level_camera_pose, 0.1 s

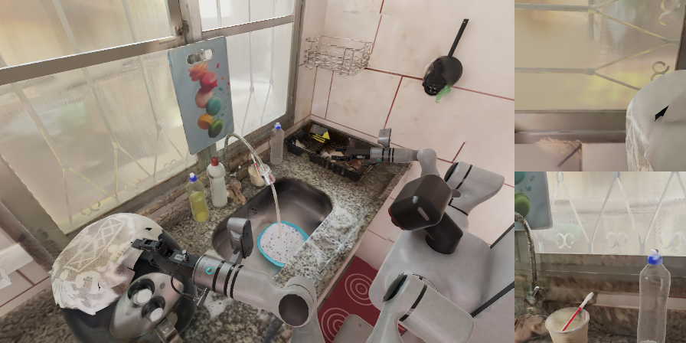R 344 624 883, -86 27 44, 46 1 89, 64. L -234 453 295, -94 7 35, 7 100 -2, 34. Camera 819, 0 63 77, 100 0 0
R586656471414527544546501589064 L442613324406507535507600498034

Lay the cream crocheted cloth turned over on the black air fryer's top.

L442613324407508535507600498034
